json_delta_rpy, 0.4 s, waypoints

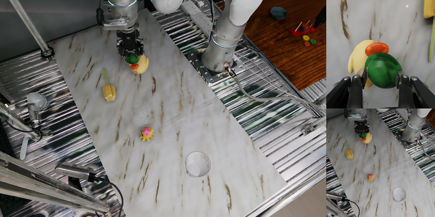R 405 -144 98, -1 0 -100, 92 -39 -1, 47. Camera 613 510 896, -24 -39 -89, -88 47 3

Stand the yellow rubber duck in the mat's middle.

{"arm": {"position": {"x": 52.6, "y": 146.9, "z": 16.4}, "rotation": {"roll": -0.3, "pitch": -0.6, "yaw": 18.0}, "grip": 0.07}}
